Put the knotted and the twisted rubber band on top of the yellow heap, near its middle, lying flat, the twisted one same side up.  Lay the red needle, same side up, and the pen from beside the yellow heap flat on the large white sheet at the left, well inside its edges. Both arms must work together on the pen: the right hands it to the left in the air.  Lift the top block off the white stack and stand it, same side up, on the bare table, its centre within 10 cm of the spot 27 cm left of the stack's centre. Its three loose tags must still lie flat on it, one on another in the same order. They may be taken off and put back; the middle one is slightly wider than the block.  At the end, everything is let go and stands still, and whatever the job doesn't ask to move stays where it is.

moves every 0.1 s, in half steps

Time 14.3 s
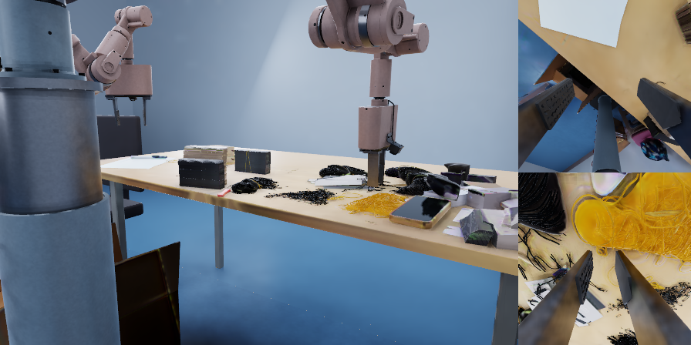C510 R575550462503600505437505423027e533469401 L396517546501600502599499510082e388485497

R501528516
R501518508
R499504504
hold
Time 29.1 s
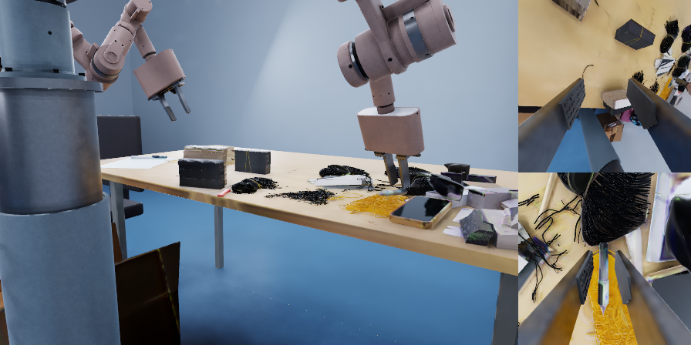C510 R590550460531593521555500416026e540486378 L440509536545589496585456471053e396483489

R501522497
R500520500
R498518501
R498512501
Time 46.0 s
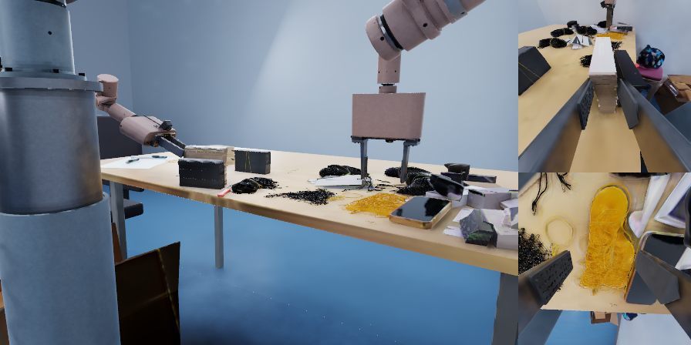C510 R574543445503600505583500444079e550476377 L449536506584542465461500408031e364509468

L500500500500500500495
L500500500500500500495
L500500500500500500508
hold
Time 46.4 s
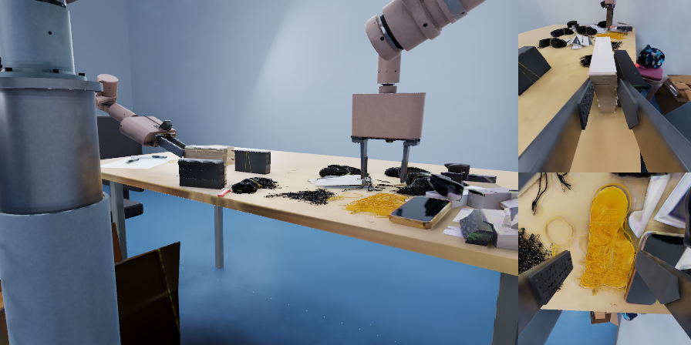C510 R574543445503600505583500444079e550476377 L449536506584542465461500408031e364509468

hold
hold
L500498500500500500490
L500496500
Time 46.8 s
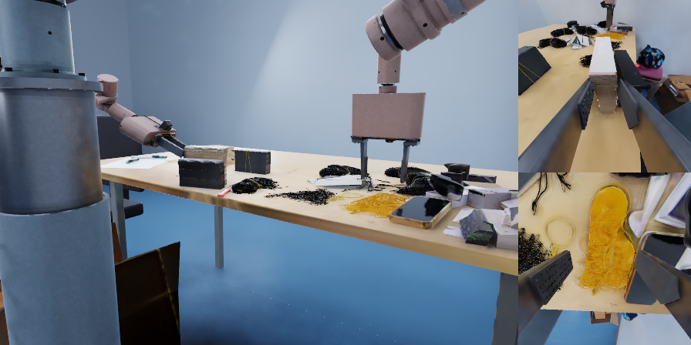C510 R574543445503600505583500444079e550476377 L449536506584542465461500408031e363509468

L500490500
L500486500e470508512
L500486500e463510515
L496490499
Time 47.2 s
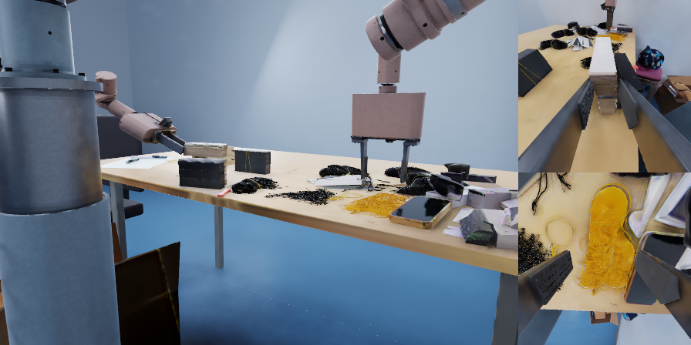C510 R574543445503600505583500444079e550476377 L449533506584542465461500408031e360510470

L497492499
L500496500
hold
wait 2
L490496508
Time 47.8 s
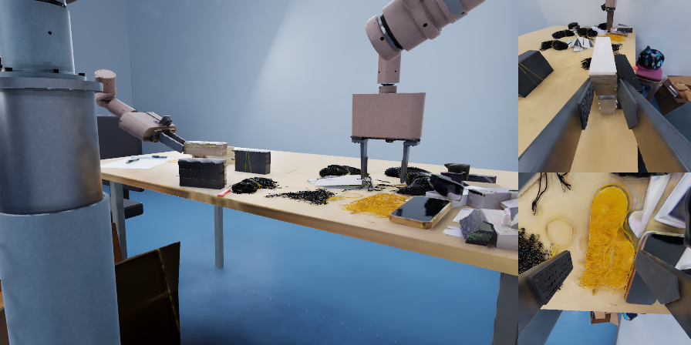C510 R574543445503600505583500444079e550476377 L449532506584542465461500408031e359510471

L480494515
L451494536
L428492550e443500549
L414496563e435496558
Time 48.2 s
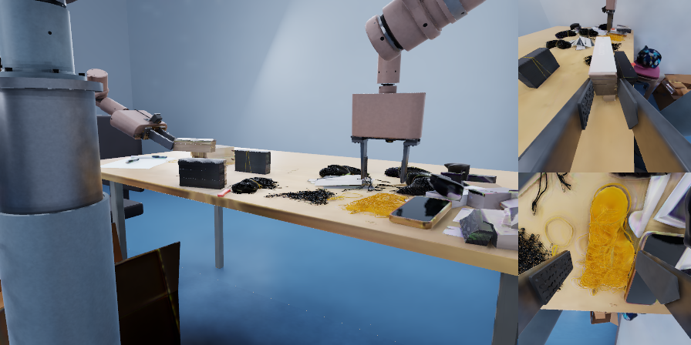C510 R574543445503600505583500444079e550476377 L438531513584542464461499408031e352510477

L407502568
L404504571
L403504569
L407518568
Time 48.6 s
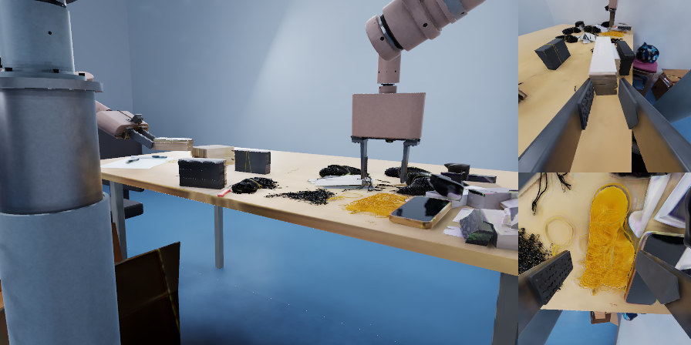C510 R574543445503600505583500444079e550476377 L419532527584542464461500408031e340507488

L409534567
L414550563
L419558560e464468555
L431560551e474466553
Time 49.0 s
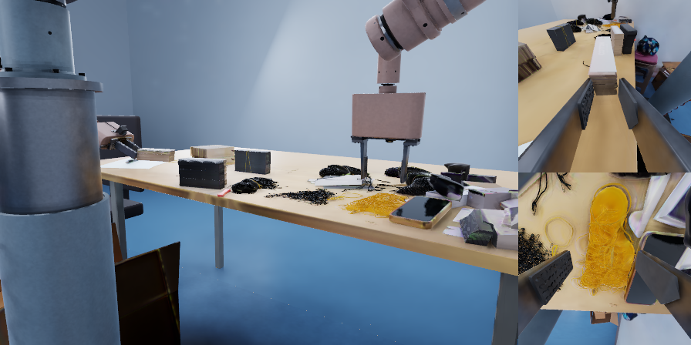C510 R574543445503600505583500444079e550476377 L404542537584542464461500408031e331503497

L443554545
L467544526
L489536510
L499526503
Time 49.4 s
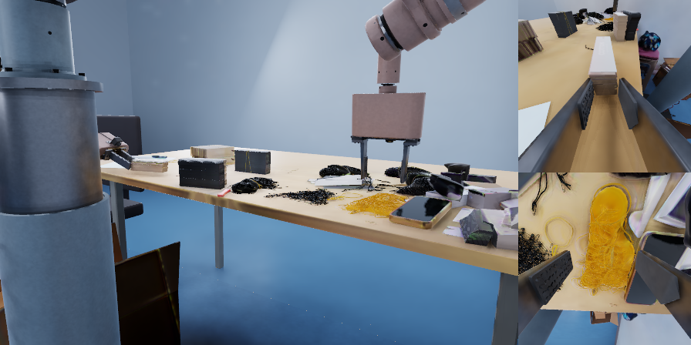C510 R574543445503600505583500444079e550476377 L396551543584542465461500408031e328498505

L500518500
L500508500
hold
hold
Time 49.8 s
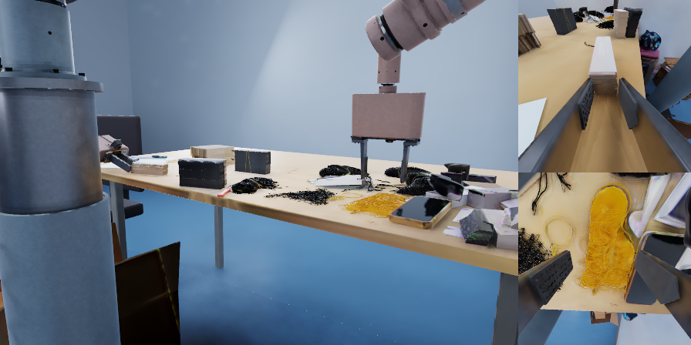C510 R574543445503600505583500444079e550476377 L396554543584542465462499408031e328497506

hold
L501500502500500500516
L500500500500500500516
L500500500500500500507
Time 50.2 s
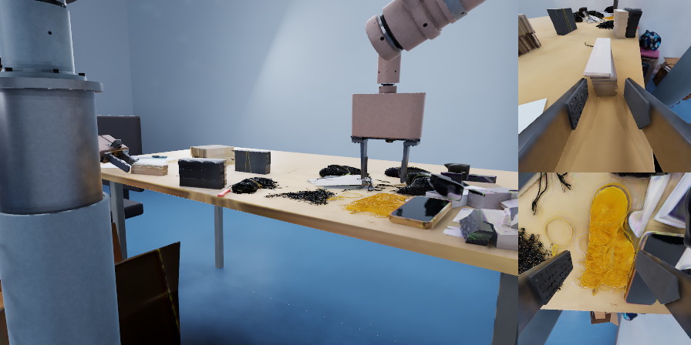C510 R574543445503600505583500444079e550476377 L397553543584542465462499408046e328497506

hold
hold
hold
L489486506
L478474510
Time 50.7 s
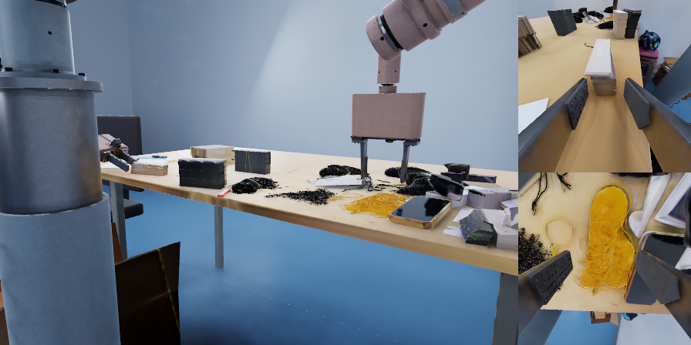C510 R574543445503600505583500444079e550476377 L395552543584542465461500408046e328497506

L478460516505498509500
L481452519508496516500
L505440520517492537500
L528432520521488556500
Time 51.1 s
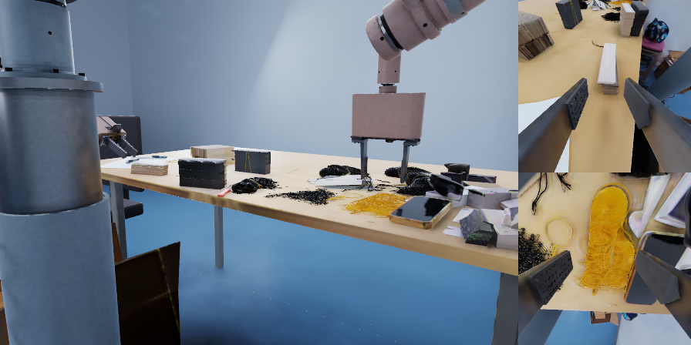C510 R574543445503600505583500444079e550476377 L394541548575561472468497405046e328499503

L548440509520486552500
L553454501516482545500
L573466485505468545500
L595470474499456545500e638498491
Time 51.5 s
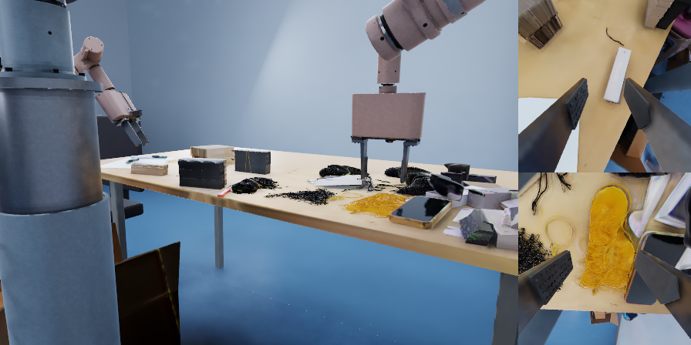C510 R574543445503600505583500444079e550476377 L405533547551585489491493401046e343500502

L609474460497452546493e667486481
L617476451495450546493
L616478437497452546494
L613482423495450546500
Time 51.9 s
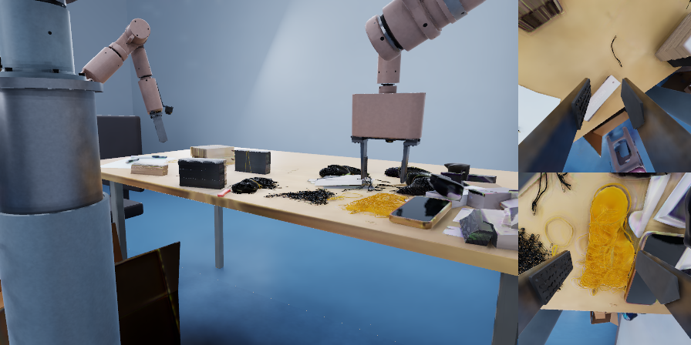C510 R574543445503600505583500444079e550476377 L426530536520598499533492406038e375494497

L608486408493454528500
L601488400491456510500e581472447
L590496393490458501500e553488444
L581502390490460501500
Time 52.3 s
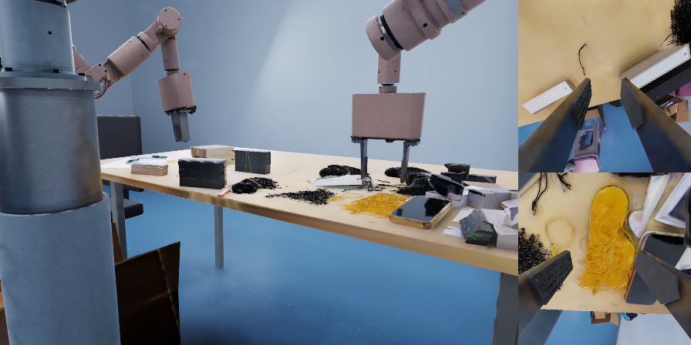C510 R574543445503600505583500444079e550476377 L446528516512599498564491424037e392489487

L577504385490462501495
L572504384492464501495e509496497
L570506385492466501500
L567508388492466501500
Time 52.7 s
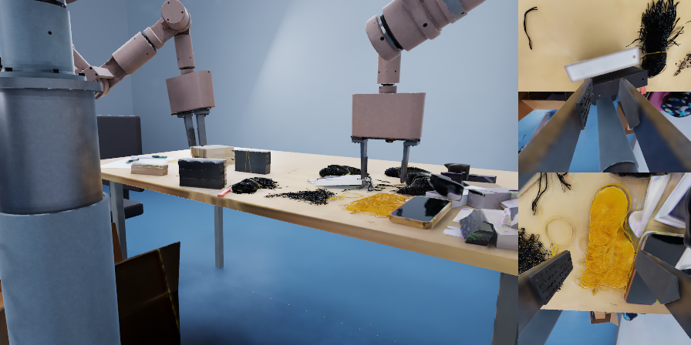C510 R574543445503600505583500444079e550476377 L461529493512599494585487448032e396487484

L569506387492464501500e521472518
L569504387494466502500e529458528
L560518403494470502500
L556532417496472499500
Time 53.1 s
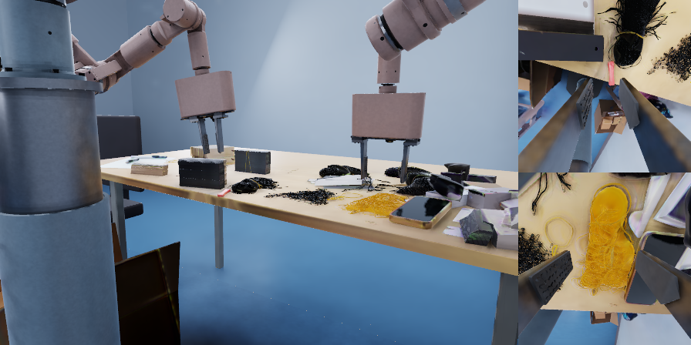C510 R574543445503600505583500444079e550476377 L475532471513599492595485474032e401481486

L538568451498484501500
L521596482
L509584495
L503556497
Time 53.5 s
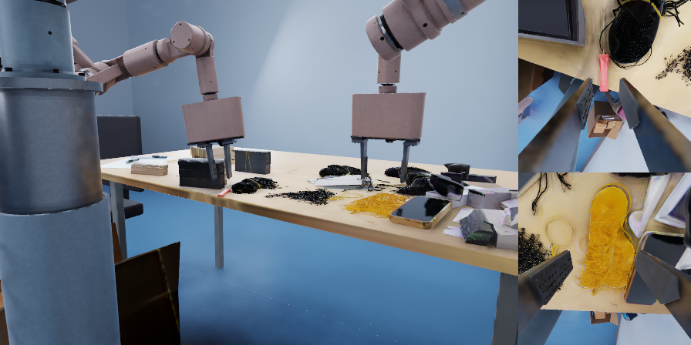C510 R574543445503600505583500444079e550476377 L479547466513599492596485478032e402481485

L499526498
L499508498
hold
hold
L502508499499502498500
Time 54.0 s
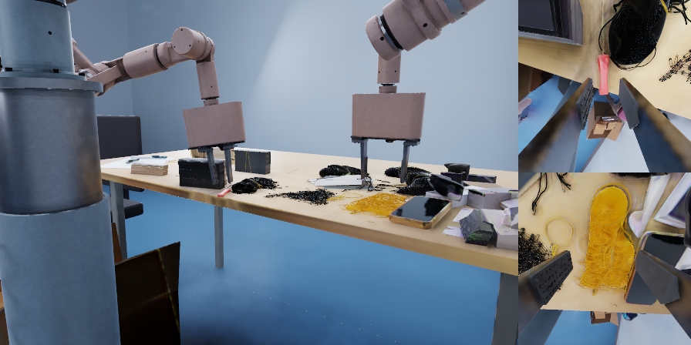C510 R574543445503600505583500444079e550476377 L480550466514599492596485478032e401482484

L506514498
L504522499
L500526500
L500524500
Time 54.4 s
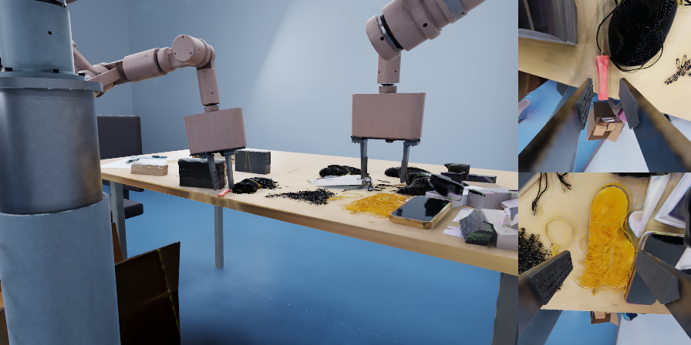C510 R574543445503600505583500444079e550476377 L481554466514599492596484477032e400483484

L500520500
L500514500
L498510501
L498506501
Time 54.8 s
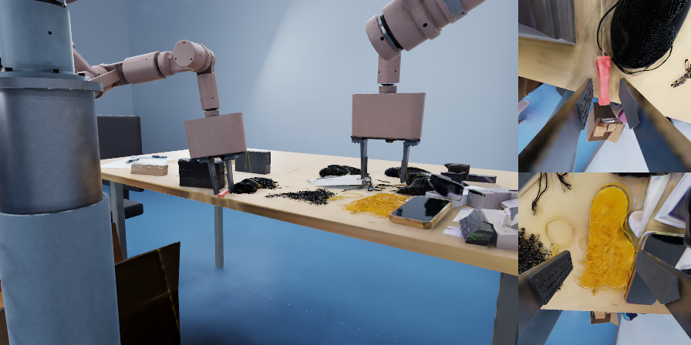C510 R574543445503600505583500444079e550476377 L481556466514599492596484477032e400484483

L500504500
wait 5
L500502500500502500495
L500502500500502500495
L497502499500502500493
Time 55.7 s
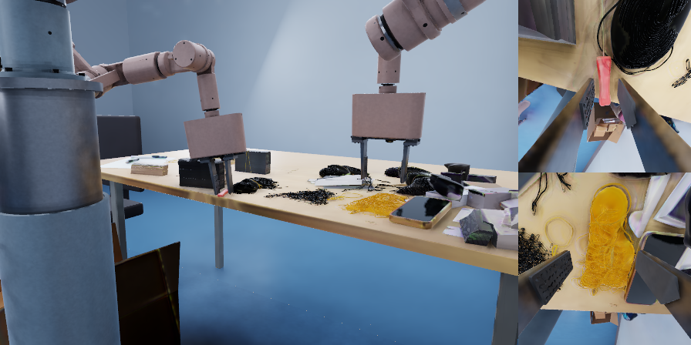C510 R574543445503600505583500444079e550476377 L481557466514599492596484477029e400484483

L497500499500500500493
L500500500500500500493
L500500500500500500493
L500500500500500500493
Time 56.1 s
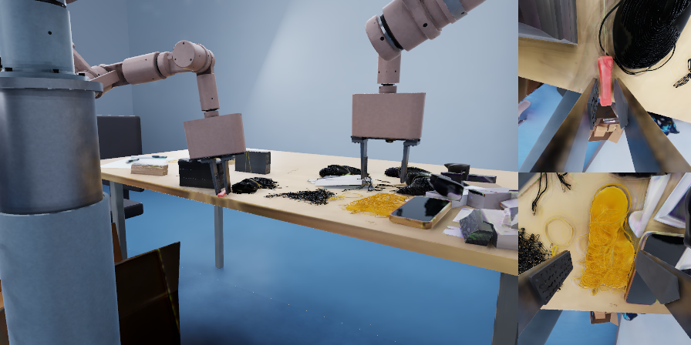C510 R574543445503600505583500444079e550476377 L480557466514599492596484477019e400484483

L500500500500500500493
L500500500500500500493
L500500500500500500493
L500500500500500500495
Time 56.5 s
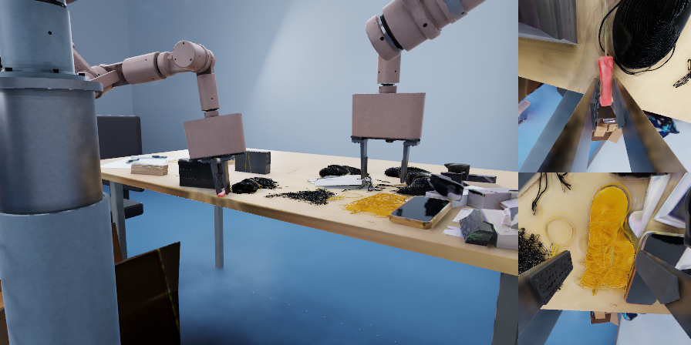C510 R574543445503600505583500444079e550476377 L480557466514599492596484477015e400484483

L500500500500500500495
L500500500500500500506
hold
hold
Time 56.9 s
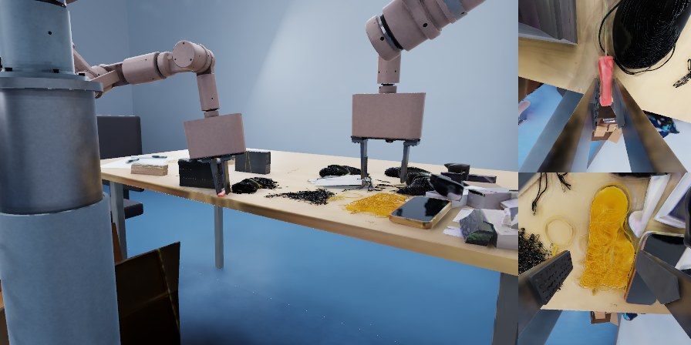C510 R574543445503600505583500444080e550476377 L480557466514599492596484477015e400484484

hold
L498486501
L498472501
L499444503
L499418503
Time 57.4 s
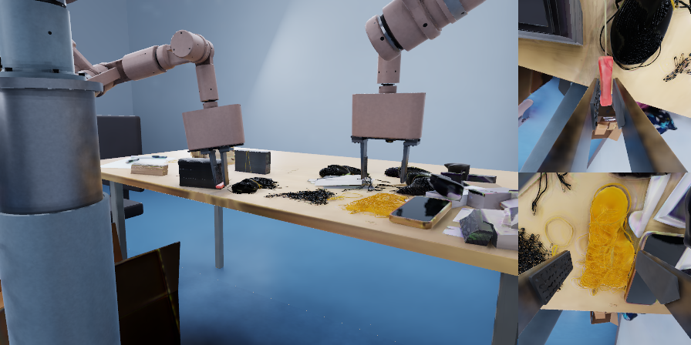C510 R574543445503600505583500444080e550476377 L479551466514599492596485476015e400483484

L499400504
L498392507
L484424533
L469460557
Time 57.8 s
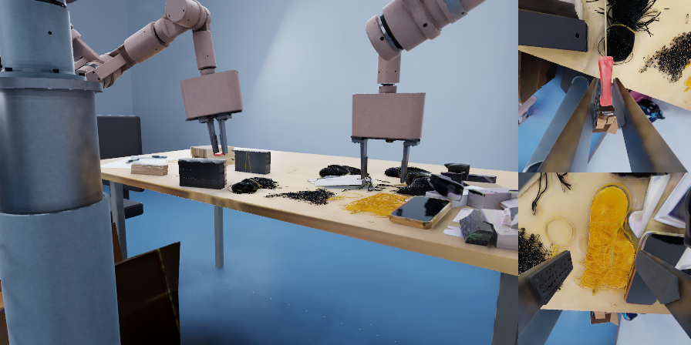C510 R574543445503600505583500444080e550476377 L477531470514599492596484476015e402476491

L445490587
L435498605
L428504616
L428504616
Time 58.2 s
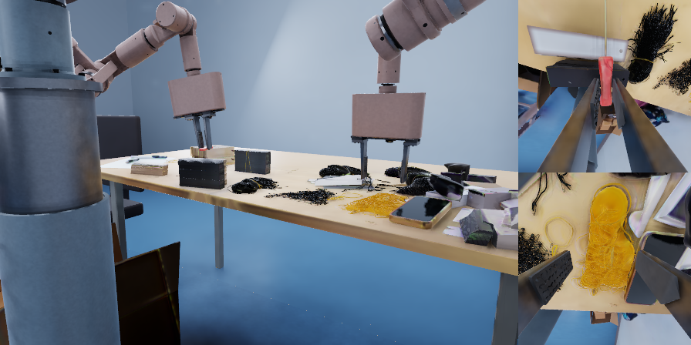C510 R574543445503600505583500444080e550476377 L464531490514599492596484476015e390479504

L427504614
L427504614
L427504614
L427504614e431504540
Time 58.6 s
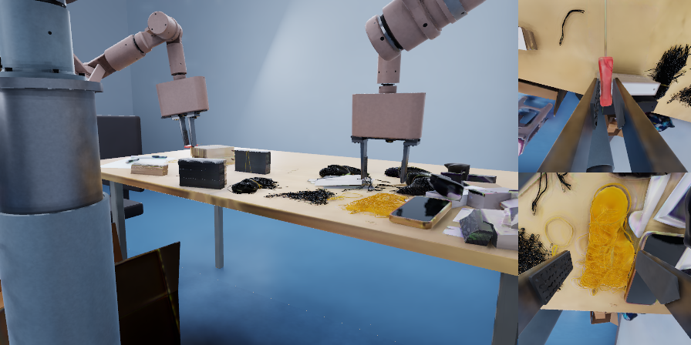C510 R574543445503600505583500444080e550476377 L452531510514599492596484476015e377480514

L427506614e433502534
L426508610
L423510609
L421510610500494500500
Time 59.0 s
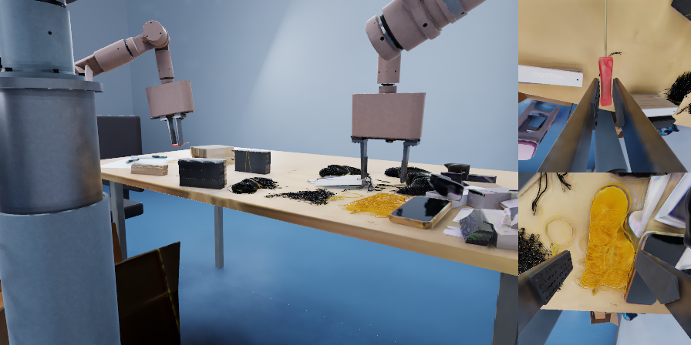C510 R574543445503600505583500444080e550476377 L437532532514599492596484475015e364479522

L421510610500492500500
L421510608500492500500e448490520
L421512608500492500500e455488517
L419516604500490500500
